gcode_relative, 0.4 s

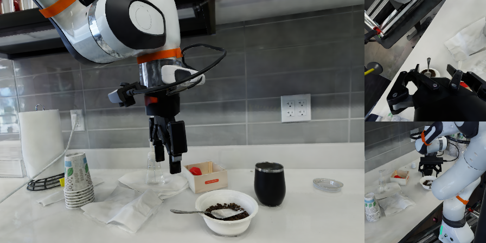R 327 -86 184, 0 1 -100, 60 80 1, 84. Camera -16 -311 322, 88 46 -10, 46 -89 -7

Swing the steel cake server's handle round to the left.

G91 G1 X0.4 Y0.1 Z-1.4
